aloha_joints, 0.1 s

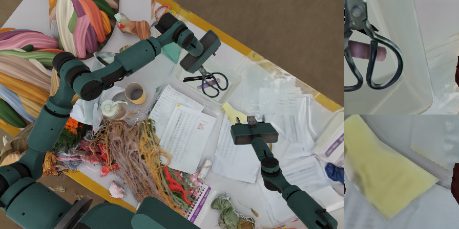R joints 51 88 116 78 31 -15 -77, 559 -129 116, 50 26 -83, 59 -80 11, 55. L joints -65 92 68 -39 11 -51 94, 668 145 181, 33 -24 -92, 90 -21 38, 59. Camera 330 95 972, 9 6 -99, 54 -84 0
[-1.134, 1.605, 1.186, -0.674, 0.192, -0.891, 1.640, 0.68, 0.897, 1.531, 2.018, 1.368, 0.541, -0.256, -1.349, 0.64]

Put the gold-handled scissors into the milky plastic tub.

[-1.134, 1.605, 1.186, -0.674, 0.192, -0.891, 1.640, 0.68, 0.948, 1.505, 1.872, 1.331, 0.506, -0.054, -1.293, 0.64]
